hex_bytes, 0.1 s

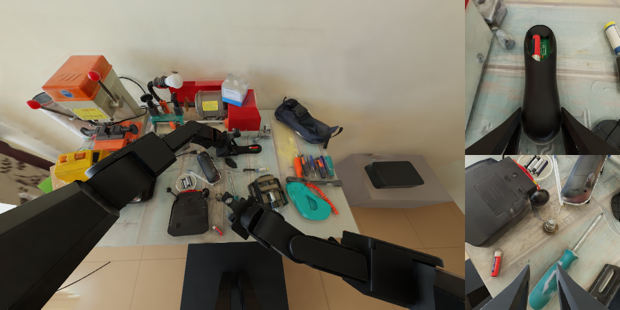R 6 508 84, -49 78 38, 57 -4 82, 28. L 20 581 355, 70 71 7, 9 1 -100, 42. Base. Camera 594, 1 87 49, 100 -1 0

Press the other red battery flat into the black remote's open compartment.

7F070D7EC84D7FA829B4F7F97FD7F9800800800A57800800800
